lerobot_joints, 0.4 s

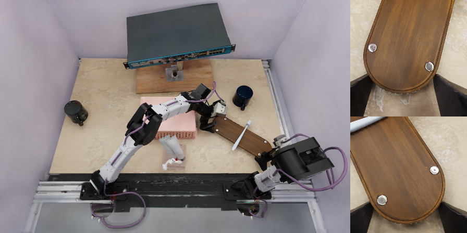R joints -73 88 31 -47 -57 -107, 164 -415 19, 75 38 -54, 45 -89 0, 88. L joints -47 146 120 -27 47 45, 322 -198 25, -27 -79 -55, -95 32 1, 87. Camera -160 17 970, 48 -1 -88, 0 -100 1
{"right_j1.pos": -72.9, "right_j2.pos": 88.2, "right_j3.pos": 30.5, "right_j4.pos": -46.8, "right_j5.pos": -56.7, "right_j6.pos": -107.0, "right_grip.pos": 100, "left_j1.pos": -46.9, "left_j2.pos": 146.3, "left_j3.pos": 119.6, "left_j4.pos": -26.9, "left_j5.pos": 46.6, "left_j6.pos": 45.0, "left_grip.pos": 98}

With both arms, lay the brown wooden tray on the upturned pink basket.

{"right_j1.pos": -72.0, "right_j2.pos": 88.6, "right_j3.pos": 30.4, "right_j4.pos": -45.9, "right_j5.pos": -56.7, "right_j6.pos": -106.1, "right_grip.pos": 80, "left_j1.pos": -47.7, "left_j2.pos": 147.1, "left_j3.pos": 119.1, "left_j4.pos": -24.9, "left_j5.pos": 46.4, "left_j6.pos": 43.6, "left_grip.pos": 79}
